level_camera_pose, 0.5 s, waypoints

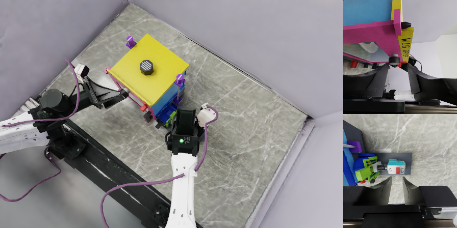R 73 753 118, 31 87 38, 77 1 -64, 33. L -187 618 232, 88 2 47, 8 -99 -10, 58. Camera 883, 0 97 25, 100 0 0
R518688279531587538577501436033 L453655308588502547508401490058

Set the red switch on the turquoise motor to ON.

R518688279532586539577500436034 L448657306588504547510401490058
